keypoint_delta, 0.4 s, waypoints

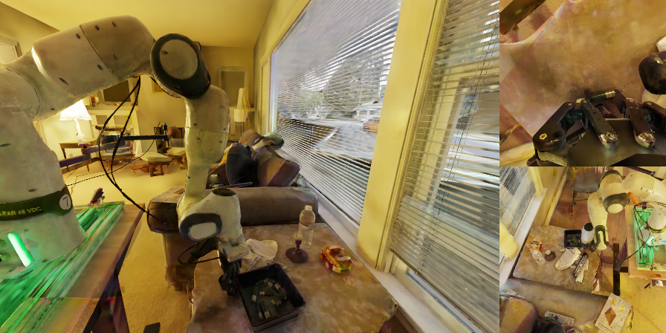R -42 574 516, 8 100 -2, 29 0 96, 44. Camera 587, 1 28 96, 100 -2 0

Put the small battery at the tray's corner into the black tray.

R480461496511499538486500461
